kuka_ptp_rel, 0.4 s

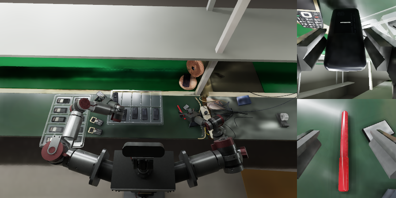R joints 108 -58 -88 -114 37 83 8, 460 -311 51, 65 27 -72, 39 -92 1, 61. L joints -1 79 40 -80 -65 92 31, 544 406 65, 48 66 -57, -81 59 1, 47. Camera -163 -8 1319, 50 -1 -87, 1 -100 2

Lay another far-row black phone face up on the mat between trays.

R: GRIP(62.5)
L: PTP_REL {A1 1.19, A2 2.19, A3 0.05, A4 1.50, A5 -0.56, A6 0.30, A7 -0.95}
L: GRIP(40.8)
